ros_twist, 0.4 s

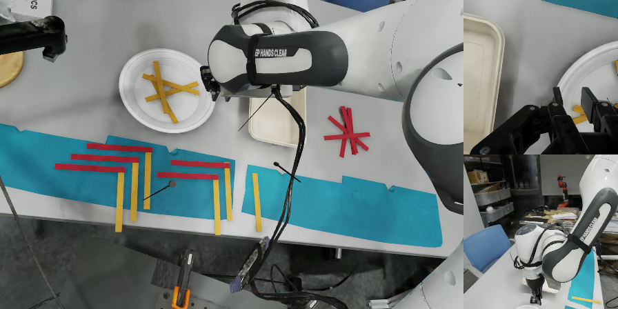R 570 159 106, -4 -3 -100, -42 91 -1, 27. Camera 53 246 865, 45 -17 -88, 27 -91 31

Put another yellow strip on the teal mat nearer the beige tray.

twist: {linear: {x: 0.061, y: 0.211, z: 0.057}, angular: {x: 0.08, y: -0.08, z: 0.19}}
gripper: {position: 0.027}
